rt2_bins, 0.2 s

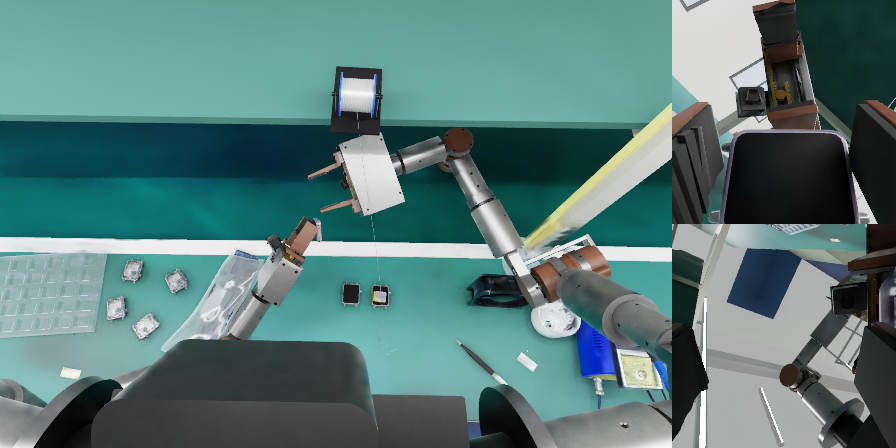R 415 -2 234, -34 93 -12, -82 -36 -44, 59. L 354 22 200, 76 -54 37, -54 -19 82, 49. Camera 32 -39 953, 40 1 -92, 2 -100 0

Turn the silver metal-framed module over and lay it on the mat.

0 131 121 130 130 128 129 48 104 98 106 181 109 81 123
